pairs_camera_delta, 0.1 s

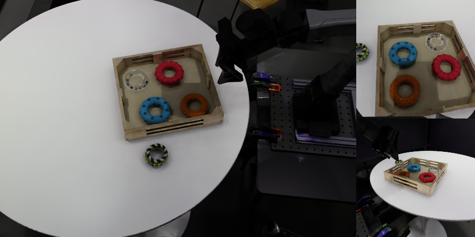R 123 -132 1153, -76 34 56, -6 -88 46, 59. Camera 1071, 0 -51 -86

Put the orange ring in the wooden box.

position x=+2 y=+1 z=+2 rotation rx=+0.1 ry=+0.6 rz=-0.1 grip=+2
